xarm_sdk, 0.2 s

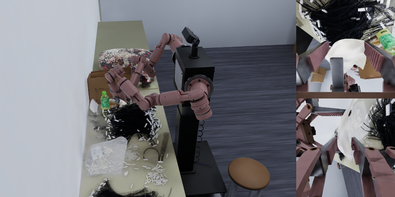R 384 2 269, 40 77 -50, -23 -44 -87, 29. L 405 11 252, -23 -44 -87, 88 -47 0, 66. Camera 401 1561 1343, -8 -82 -56, -99 10 0
right.set_servo_cartesian([383.9, 2.4, 268.9, -120.0, -0.1, -27.7])
right.set_gripper_position(299)
left.set_servo_cartesian([404.9, 11.5, 251.7, 179.9, 29.8, 61.9])
left.set_gripper_position(692)

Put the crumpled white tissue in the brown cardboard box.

right.set_servo_cartesian([383.7, 2.4, 268.5, -120.0, -0.2, -27.6])
right.set_gripper_position(0)
left.set_servo_cartesian([403.8, 12.6, 251.7, 179.9, 29.6, 61.6])
left.set_gripper_position(285)
